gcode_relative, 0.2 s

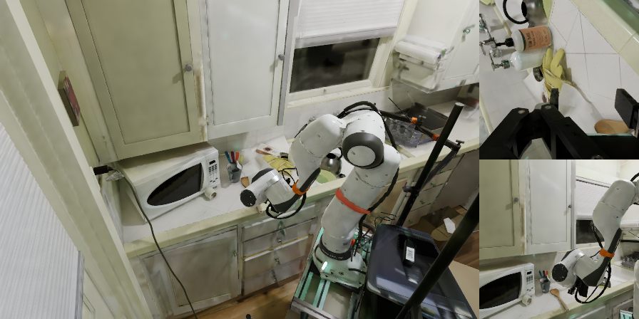R 342 -151 180, 4 -86 -52, 12 52 -85, 61. Camera -9 792 1095, 40 -69 -60, -87 -50 0

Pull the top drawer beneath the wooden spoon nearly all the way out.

G91 G1 X-15.2 Y24.6 Z-47.3 A-0.2 B-2.3 C-1.4 S60.7
